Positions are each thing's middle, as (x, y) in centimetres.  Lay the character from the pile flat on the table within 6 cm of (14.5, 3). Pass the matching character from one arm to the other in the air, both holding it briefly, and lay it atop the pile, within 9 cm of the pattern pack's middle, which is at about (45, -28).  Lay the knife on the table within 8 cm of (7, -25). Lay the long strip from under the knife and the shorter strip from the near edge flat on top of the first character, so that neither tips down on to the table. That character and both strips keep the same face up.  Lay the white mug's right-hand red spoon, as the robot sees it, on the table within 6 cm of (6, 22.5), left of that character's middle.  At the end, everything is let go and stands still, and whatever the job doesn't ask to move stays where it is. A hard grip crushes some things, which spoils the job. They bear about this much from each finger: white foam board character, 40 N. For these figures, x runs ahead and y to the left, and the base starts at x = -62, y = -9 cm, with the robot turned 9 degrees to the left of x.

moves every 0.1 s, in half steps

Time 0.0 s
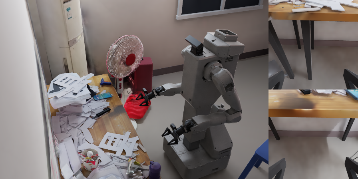C534 R510856719412533466464500593089e659849773 L560857605414535464461499592089e704848672 E500536

R491474511502502496475 L505488513503500493476
R480446526504504491475 L507478529507500483476
R472422530501504492488 L510468533508500482488
R475436518 L502480525507500490500
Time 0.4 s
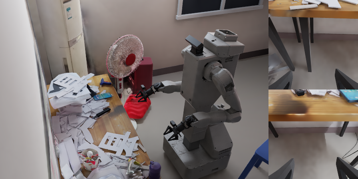C534 R507848724413539469467501594063e655850772 L562853609417544465461499592064e704848672 E500536

R479446515502500496500e458512513 L504480521507498490500
R479446524504502491500e446514514 L508478527507498483500e488506493
R472426530505502493500 L507468535508500482500e483510489
R476434520 L499474523507502490500
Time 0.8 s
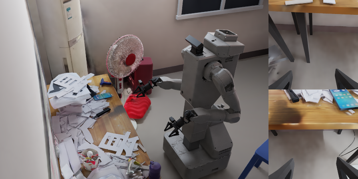C534 R503838728415544471468501595063e646853774 L563848614423555467460499592064e702849670 E500536

R480444516502502496500 L500476520505500489500
R480444522502502490500 L506476526507500483500
R471422527503504493500 L508470538509506480500e524482232
R476432525506500496500e367448711 L510474524503504482500e516480261
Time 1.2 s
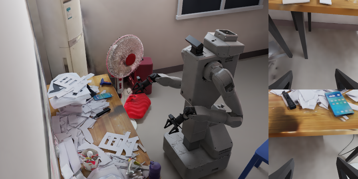C534 R500832731417548472470503595063e636853781 L564845617426559468458497591064e703849656 E500536

R475426533508502491500e345430717 L517470531506504474500e493474260
R473412538511502485500e335392719 L521466544509504469500e482454291
R467396542511502483500e334364703 L525462548509506469500e486436338
R473408538513502486500e361344689 L523468538504504469500e490426389
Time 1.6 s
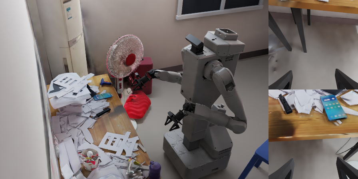C534 R498824734418551473471504596063e625845799 L566840622432568471458496591064e703844636 E500536

R478430532512500488500e389336675 L516480524501504477500e493428440
R475432537511502485500e398342648 L507474518503506488500
R480456533510502487500e420346631 L504476510503500488500
R475448539510504487500e424356607 L508476521506502492500
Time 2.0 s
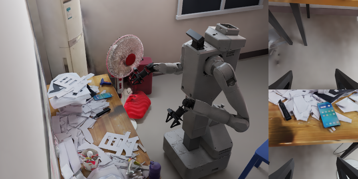C534 R495813737420555475472504596063e614826815 L567836625437573474460498592064e703833629 E500536

R480466531509502489500e447362590 L506482518504500491500
R487478521507500494500e468374571 L503488512503498488500
R486464522507500494500e473390549 L507482518504500491500
R493466517507502494500 L506480516504500486500
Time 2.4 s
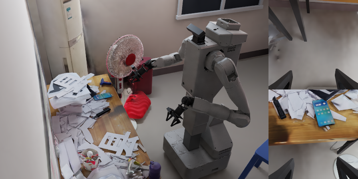C534 R493810741424561477473502596063e608806828 L568834627442577476459498591064e703823632 E500536

R495468507 L503486512502500490500
R487450514503500497500e480408526 L506480516504500491500
R490458513e478402532 L506480518505498489500
R480438522503502497500 L510474524506502492500
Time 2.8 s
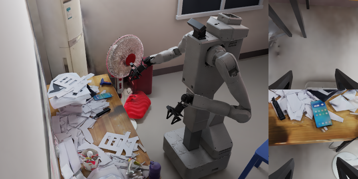C534 R491805743425563479474502597063e606792831 L569831629445581477459498591064e703814634 E500536

R484452517 L507482520504502491500
R496472505e490416518 L503486512503500488500
R491458511502500494500e480408522 L506482516504500491500
R491458516506498496500 L506478518504500486500
